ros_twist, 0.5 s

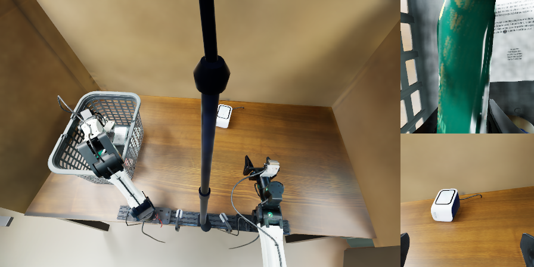R 246 -229 191, 99 12 -5, 11 -98 -19, 102. L 330 540 88, 20 18 -96, -1 -98 -19, 30. Camera -147 15 979, 54 3 -84, 8 -100 1

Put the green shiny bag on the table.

right_twist: {linear: {x: 0.000, y: 0.000, z: 0.000}, angular: {x: 0.00, y: 0.00, z: 0.00}}
right_gripper: {position: 0.102}
left_twist: {linear: {x: 0.001, y: 0.001, z: 0.000}, angular: {x: 0.00, y: 0.00, z: 0.00}}
left_gripper: {position: 0.018}
